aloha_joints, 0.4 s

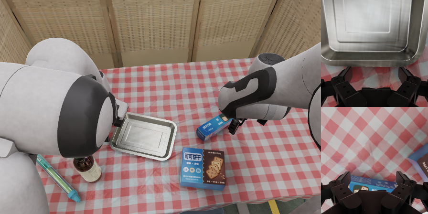R joints 33 3 -43 -151 2 152 84, 421 -331 107, -1 -2 -100, -64 77 0, 85. L joints -28 26 16 -134 -20 159 70, 498 170 17, 0 0 -100, -94 33 0, 85. Camera 13 18 837, 58 -7 -81, -11 -99 1
[-0.487, 0.460, 0.282, -2.346, -0.354, 2.768, 1.220, 1.00, 0.584, 0.047, -0.756, -2.630, 0.031, 2.653, 1.461, 1.00]

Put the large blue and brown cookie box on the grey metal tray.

[-0.494, 0.458, 0.293, -2.351, -0.356, 2.770, 1.221, 1.00, 0.585, 0.034, -0.760, -2.635, 0.048, 2.658, 1.441, 1.00]
